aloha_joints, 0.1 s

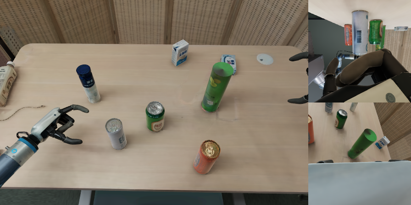R joints 14 -65 8 -91 -82 78 7, 398 -358 272, 37 73 -58, 89 -9 45, 104, tips -23 66 135, -33 160 136, -38 86 86, -49 82 73, -63 83 57. L joints -19 -102 13 -42 90 83 -74, 320 235 122, 2 -99 -11, 100 2 0, 95, tips -1 69 137, 7 157 140, 18 81 83, 34 79 73, 50 85 61. Camera 2 0 704, 58 2 -81, 3 -100 0
[-0.339, -1.774, 0.228, -0.725, 1.570, 1.456, -1.292, 0.93, -0.001, 0.069, 0.137, 0.007, 0.157, 0.140, 0.018, 0.081, 0.083, 0.034, 0.079, 0.073, 0.050, 0.085, 0.061, 0.248, -1.126, 0.141, -1.591, -1.432, 1.359, 0.128, 1.00, -0.023, 0.066, 0.135, -0.033, 0.160, 0.136, -0.038, 0.086, 0.086, -0.049, 0.082, 0.073, -0.063, 0.083, 0.057]

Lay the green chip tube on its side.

[-0.333, -1.749, 0.234, -0.713, 1.579, 1.472, -1.325, 1.00, -0.001, 0.069, 0.137, 0.007, 0.157, 0.140, 0.018, 0.081, 0.083, 0.034, 0.079, 0.073, 0.050, 0.085, 0.061, 0.248, -1.126, 0.141, -1.591, -1.432, 1.359, 0.128, 1.00, -0.023, 0.066, 0.135, -0.033, 0.160, 0.136, -0.038, 0.086, 0.086, -0.049, 0.082, 0.073, -0.063, 0.083, 0.057]
